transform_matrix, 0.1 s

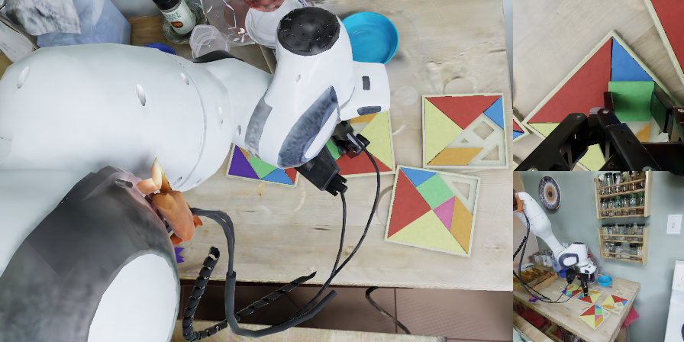R 450 -122 20, -1 1 -100, 64 77 0, 41. Camera 144 -205 856, 28 24 -93, 7 -97 -23
matrix: -0.766 0.643 -0.007 0.450 0.643 0.766 0.006 -0.122 0.009 0.000 -1.000 0.020; gripper: 0.041

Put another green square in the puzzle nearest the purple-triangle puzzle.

matrix: -0.766 0.643 0.003 0.452 0.643 0.766 -0.001 -0.123 -0.003 0.001 -1.000 0.019; gripper: 0.031
